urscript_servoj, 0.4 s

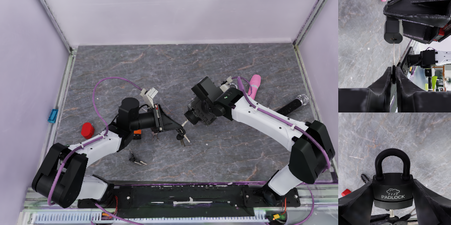R joints 44 92 73 -44 15 86, 288 -41 139, 49 13 -86, -60 -66 -44, 53. L joints -27 77 30 26 42 -49, 234 34 147, 31 -91 -27, -32 -37 87, 5. Camera -160 37 979, 47 3 -88, 0 -100 -3
servoj([0.7602, 1.5988, 1.2736, -0.7740, 0.2570, 1.5030]) # right
rq_move(102) # right
servoj([-0.4713, 1.3491, 0.5164, 0.4542, 0.7325, -0.8637]) # left
rq_move(241) # left

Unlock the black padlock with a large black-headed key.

servoj([0.7589, 1.5967, 1.2773, -0.7710, 0.2545, 1.5149]) # right
rq_move(140) # right
servoj([-0.4702, 1.3539, 0.5138, 0.4648, 0.7379, -0.8450]) # left
rq_move(255) # left
